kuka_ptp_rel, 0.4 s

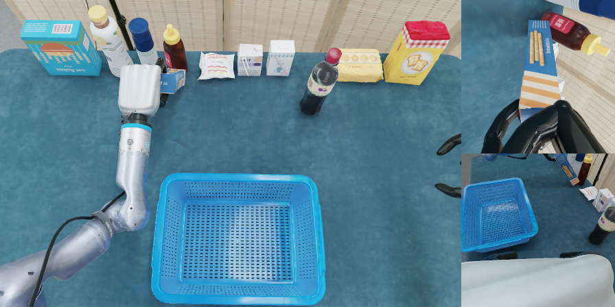R joints 6 -28 48 -111 -61 19 30, 410 -351 305, 19 76 -62, 97 -24 0, 54, tips -14 89 124, -27 133 142, -29 79 90, -40 82 72, -55 80 61. L joints -56 -111 -45 -45 63 55 32, 637 157 179, 56 -45 -69, 78 2 62, 40, tips 15 91 120, 35 126 139, 32 78 86, 43 81 68, 57 78 58. Camera 214 4 832, 37 0 -93, 4 -100 2

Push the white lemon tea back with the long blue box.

R: GRIP(57.2)
L: PTP_REL {A1 3.32, A2 -0.48, A3 -3.47, A4 -15.82, A5 -6.62, A6 8.63, A7 16.43}
L: GRIP(0.0)
